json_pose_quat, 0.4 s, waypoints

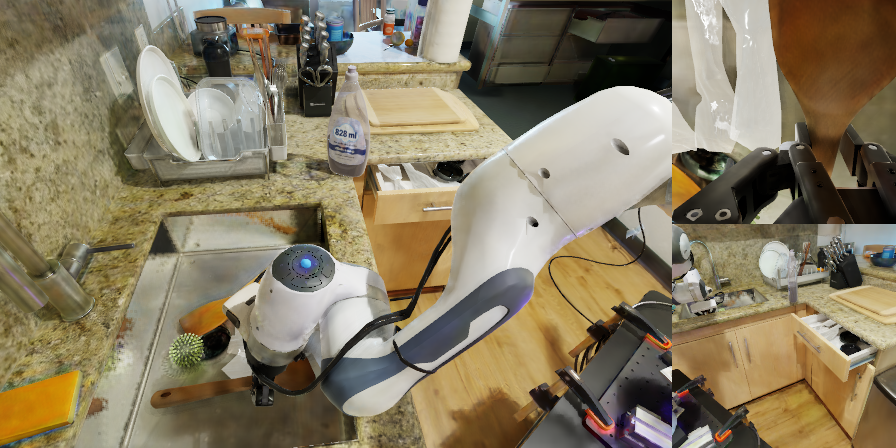R 529 581 62, 17 24 -96, -87 49 -3, 28. Camera 262 617 680, 58 -44 -68, -59 -81 2
{"arm": {"position": [0.529, 0.581, 0.062], "rotation": [0.135, -0.502, 0.852, 0.062], "gripper": 0.028}}

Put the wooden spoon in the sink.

{"arm": {"position": [0.532, 0.586, 0.046], "rotation": [0.150, -0.502, 0.849, 0.063], "gripper": 0.000}}
